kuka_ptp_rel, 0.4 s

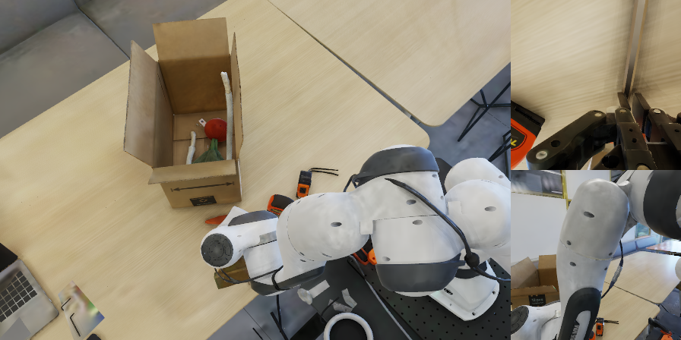R joints 76 39 -27 -124 -13 154 90, 404 351 20, 24 -30 -92, 44 88 -17, 9. Camera 58 554 1228, 35 -28 -89, -64 -77 -1

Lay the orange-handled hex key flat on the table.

PTP_REL {A1 -0.12, A2 -0.08, A3 0.07, A4 0.01, A5 -0.13, A6 -0.04, A7 0.06}
GRIP(0.1)
